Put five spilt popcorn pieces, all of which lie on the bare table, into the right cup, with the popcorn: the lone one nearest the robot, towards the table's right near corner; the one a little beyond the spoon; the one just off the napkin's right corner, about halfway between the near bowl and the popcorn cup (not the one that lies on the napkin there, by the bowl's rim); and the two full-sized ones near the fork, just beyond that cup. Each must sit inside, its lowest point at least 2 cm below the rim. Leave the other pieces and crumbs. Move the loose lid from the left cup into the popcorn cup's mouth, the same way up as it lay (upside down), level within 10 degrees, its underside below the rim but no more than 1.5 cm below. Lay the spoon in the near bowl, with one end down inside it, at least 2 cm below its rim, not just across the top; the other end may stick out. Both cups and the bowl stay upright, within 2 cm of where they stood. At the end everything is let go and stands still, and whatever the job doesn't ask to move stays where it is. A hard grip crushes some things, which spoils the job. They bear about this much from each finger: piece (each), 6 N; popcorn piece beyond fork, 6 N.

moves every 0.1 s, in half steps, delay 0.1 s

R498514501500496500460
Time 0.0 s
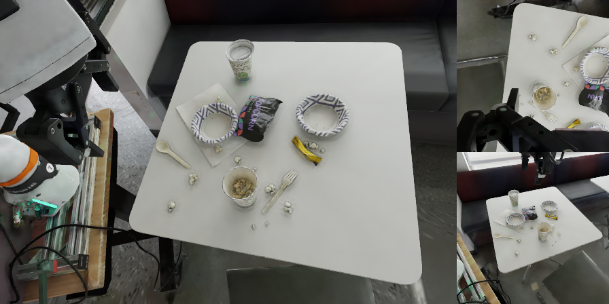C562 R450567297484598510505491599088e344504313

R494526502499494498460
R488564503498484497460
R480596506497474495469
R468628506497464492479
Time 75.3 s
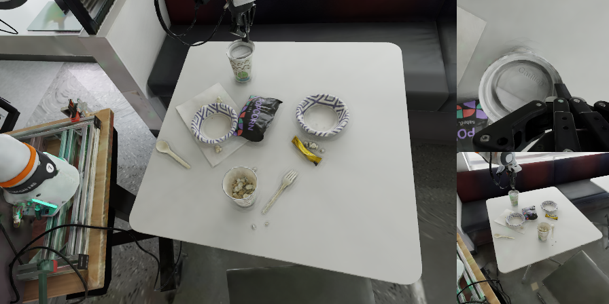C562 R489654429500600501550499586000e396544366

R497474495
R497472495498500501530
R498472497499500498530
R502472499499500498527
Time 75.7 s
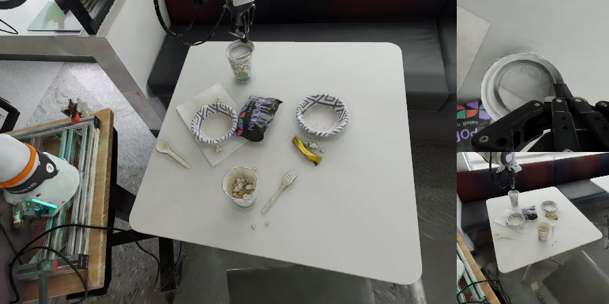C562 R488653428499600500550500586007e396544366

R502472499499500498518
R503470501499500498508
R503470501
R506470501
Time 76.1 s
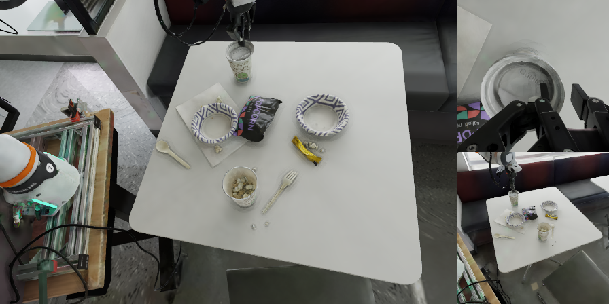C562 R488654428498600500550501586030e396544366

R506470501
R503476501
R500484500
R500496500
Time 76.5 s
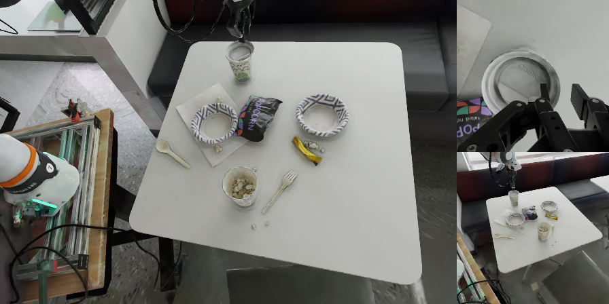C562 R488650428499600500550500587030e395543365

hold
R500506500
R500506500
R500506500
R500506500
R500506500
R500506500
R503504501
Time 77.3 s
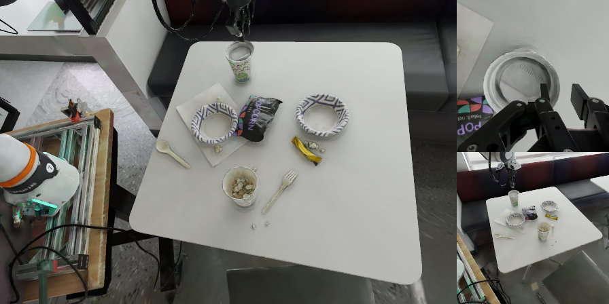C562 R488649428499600499550501587030e395542365

R503504501
R504502502
R504500502
R504500502
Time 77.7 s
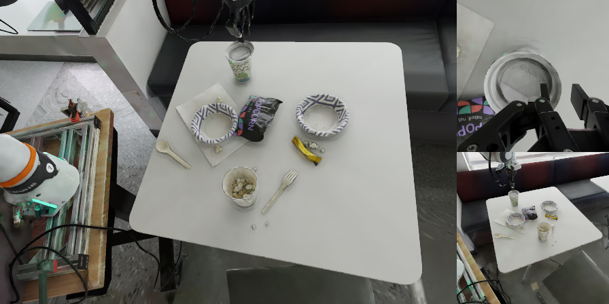C562 R488650428499600499550501586030e395542365

R504500502
R504500502
R504500502
R504500502
R504500502
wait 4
R501508502
R500514500
R500516500
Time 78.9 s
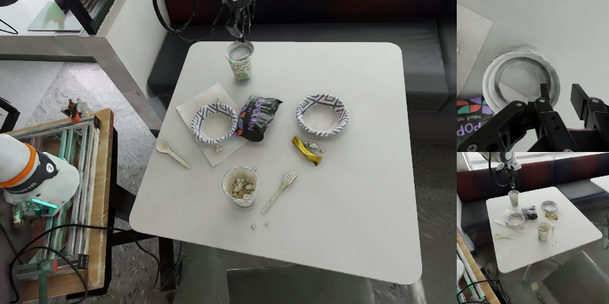C562 R488650428500600499550501586030e395543365

R500518500
R500518500
R500516500
R500512500
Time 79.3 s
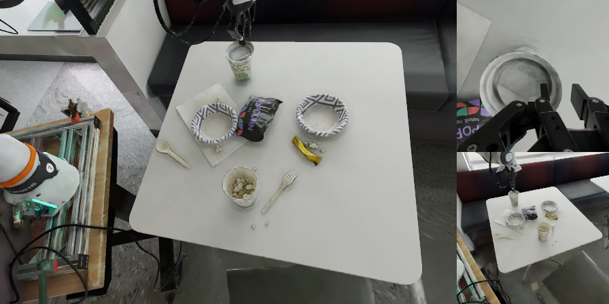C562 R488653428500600499550501586030e395544366

R500510500
R498506501
hold
hold
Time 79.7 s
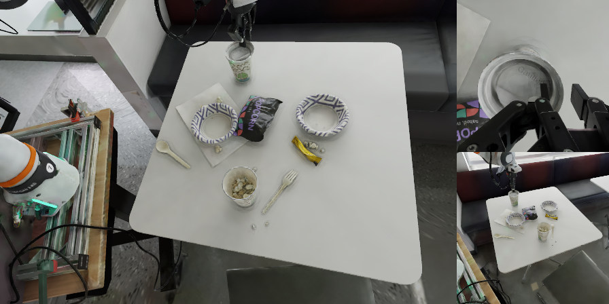C562 R489655428500600499550501586030e396545366

hold
R498498501503500501470
R498498501503500501470
R498498501503500501473
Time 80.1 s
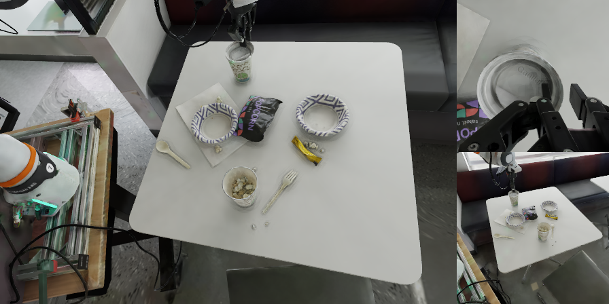C562 R489655428500600499550501586022e396545366

R497500499503500501483
R496500500503500501493
R496500500
R496500500
